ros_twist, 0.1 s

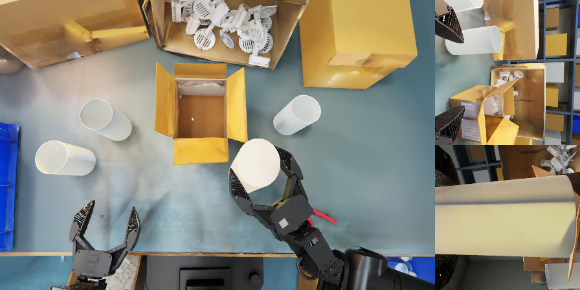R 373 -83 357, 83 55 5, -55 83 8, 87. L 278 221 219, 96 -16 -22, -16 -99 2, 92. Camera 308 1 871, 16 -5 -99, 0 -100 5

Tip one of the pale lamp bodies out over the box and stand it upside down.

right_twist: {linear: {x: -0.024, y: -0.066, z: -0.114}, angular: {x: -0.01, y: -0.04, z: -0.11}}
right_gripper: {position: 0.076}
left_twist: {linear: {x: 0.000, y: 0.000, z: 0.000}, angular: {x: 0.00, y: 0.00, z: 0.00}}
left_gripper: {position: 0.092}
